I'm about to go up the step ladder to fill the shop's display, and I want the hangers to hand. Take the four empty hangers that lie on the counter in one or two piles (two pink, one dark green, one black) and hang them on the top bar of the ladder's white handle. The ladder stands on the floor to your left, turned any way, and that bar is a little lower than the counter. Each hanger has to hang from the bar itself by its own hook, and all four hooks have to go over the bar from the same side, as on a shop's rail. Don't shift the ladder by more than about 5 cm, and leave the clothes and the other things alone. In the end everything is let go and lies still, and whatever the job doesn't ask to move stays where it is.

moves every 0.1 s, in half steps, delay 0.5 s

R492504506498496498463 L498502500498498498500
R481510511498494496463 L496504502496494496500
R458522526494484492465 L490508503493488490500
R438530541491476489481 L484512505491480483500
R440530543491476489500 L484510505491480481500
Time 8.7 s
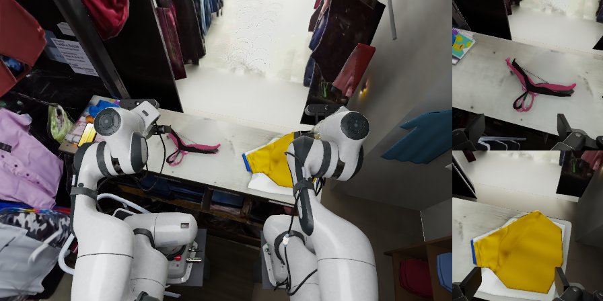C560 R579699379503588548600498497089e555657229 L429696384503586551600497500090e441658232

R435534548491476489500 L484508507489478479500
R433532552491474487500 L483504509487478479500
R427532556489470487500 L481504511485476477500
R443520547491476489500 L485500509487480481500
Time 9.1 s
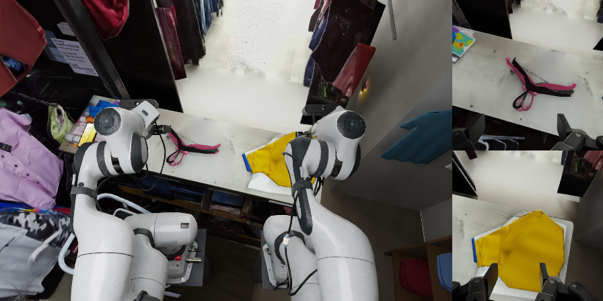C560 R576700379503588547600497501053e556656230 L429697384503586550600495503090e441657232

R439520549491476489500 L485500509487480481500
R437522551491474489500 L485502509485478479500
R427528552491472489500 L484502507483474477500
R439522545492476492500 L486500507487480481500
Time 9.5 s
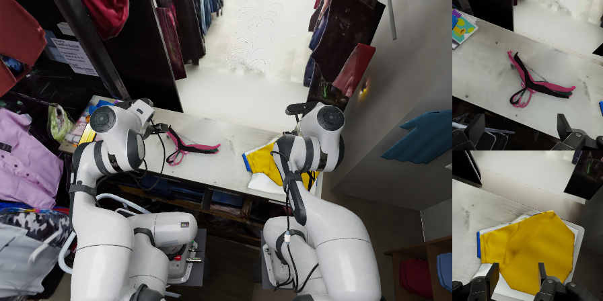C560 R566706385502590543599492512052e560650236 L426700385505588547598487513090e442654235

R435524544490476491500 L483500509487480481500
R431526546490474491500 L485502509485478481500
R423528550491472489500 L484502507483474479500
R436522542492476492500 L486500507487480483500
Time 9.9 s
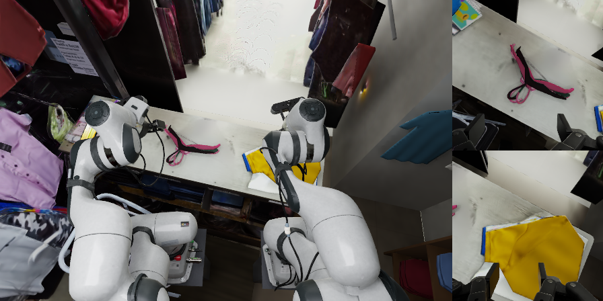C560 R557711390502592539596487525052e562644244 L424702385508590543595480524090e443650239

R433526544492476492500 L485500509485480483500
R431528544492474492500 L486502507485478481500
R423532546492472492500 L484502507483474479500
R438524541492478492500 L486500507487478483500
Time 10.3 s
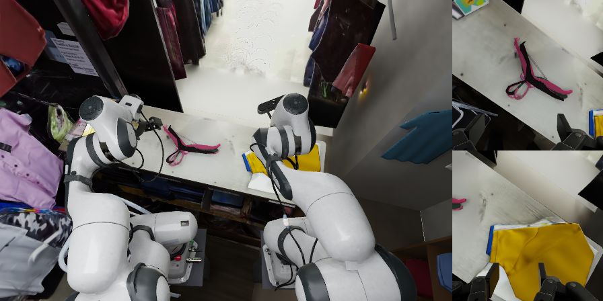C560 R547716394502594535592485536052e562638254 L421704386511591539590474535090e443647243

R436526540492476492500 L485500509485478483500
R432528542492474492500 L485500509483478483500
R421534544492472492500 L483502509483474481500
R436526538494478494500 L485498509485480485500
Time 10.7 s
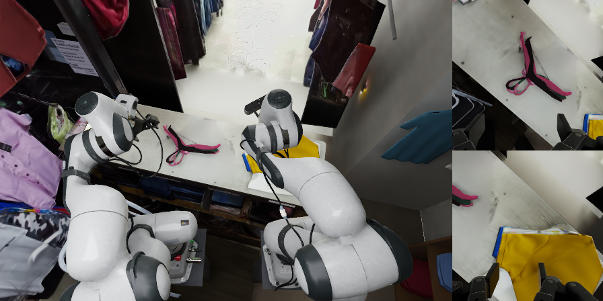C560 R537721399501595531587484547052e562634264 L419706387514593535584470546090e444643248

R432530538492476494500 L485500509485478485500
R428532540492474494500 L485500509483476483500
R420534542492472494500 L483502509483474481500
R432528536494478496500 L485498509485480485500
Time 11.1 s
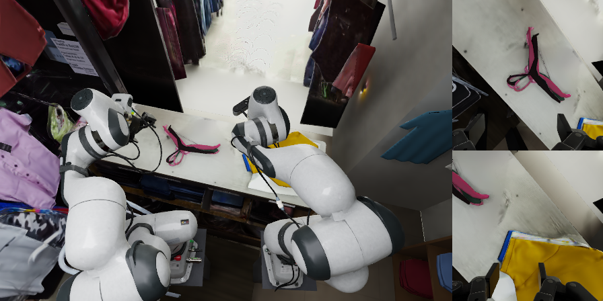C560 R527726402501596527580483557052e560631274 L417707387516594531576468556090e444640252

R428532536494478496500 L483500509485478485500
R426534536494476496500 L485500509483476485500
R418536535492472496500 L483502509481474483500
R432530530494476496500 L487498509485480485500
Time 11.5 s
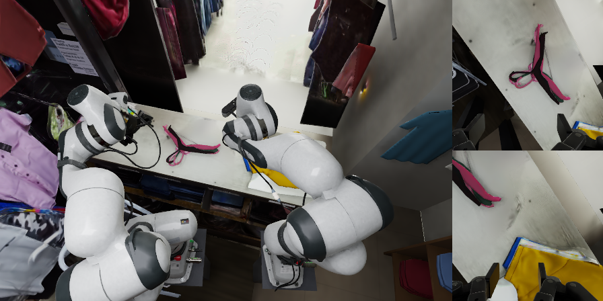C560 R518731406501597523573484566052e558629284 L415709388519595526567468567090e444638258

R428532530494476496500 L485500511485478485500
R426534530494476496500 L483500511483476485500
R416538531492472496500 L483502509481474485500
R430530526494478496500 L485498509485480487500
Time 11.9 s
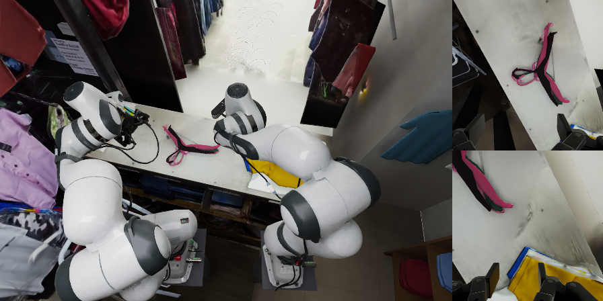C560 R509736408501598520567485573052e556629294 L412711388521595523559469574090e443635262

R428534526492478498500 L485498511483478487500
R427536524492476496500 L485500511483476487500
R419538523490472495500 L483500511481474487500
R433530520492478496500 L485498509485478489500
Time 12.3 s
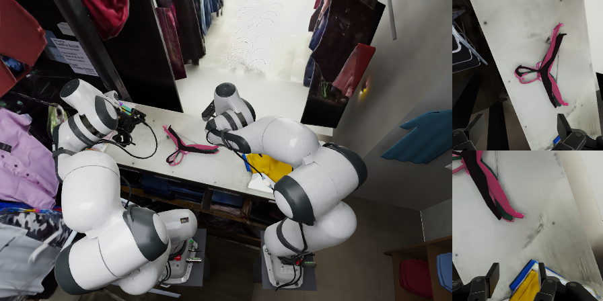C560 R497742411501599516556486581052e552631305 L410713389524595518548473583090e442633268

R429532520492478498500 L485498509483478487500
R425536520492476498500 L485500509481476487500
R417540519492474496500 L483500511479474487500
R431532518492478496500 L485498511483478489500
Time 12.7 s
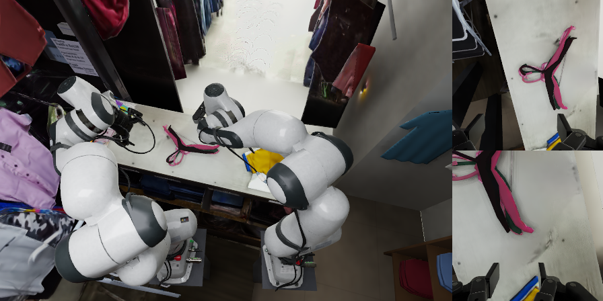C560 R487748413500599513547489587052e549634314 L407714390527596513537477590090e441631274

R427534516492478498500 L485500513483478489500
R425536518492476498500 L483500511481476489500
R419540517492474498500 L481502511479474489500
R433532514494478498500 L485498509485478489500
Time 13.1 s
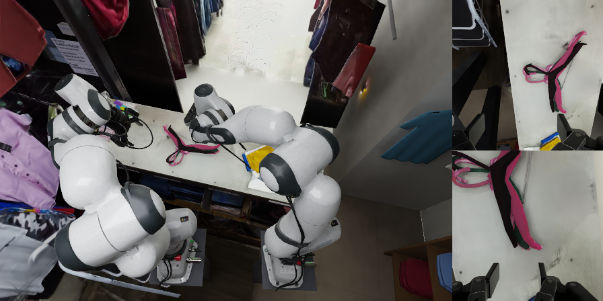C560 R477753414499600509538492592052e545638323 L405716390529595508526484595090e440630279

R429534514494478498500 L483500511481476489500
R431534514494478498500 L483500511479474489500
R431532514492478498500 L481500511478474491500
R439526513494482500500 L475504515474468491500
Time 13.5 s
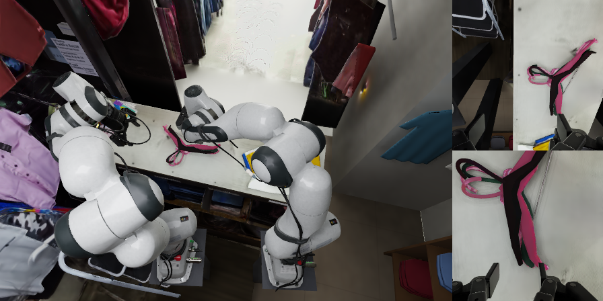C560 R466759415500600506528495596052e540643331 L402718390531595503515492598090e439630285

R447522513494484500500 L473508515469464490500
R465512512496488500500 L471508514467462490500
R479504511498492498500 L471508516469466490500
R489496509 L475506517474470493500
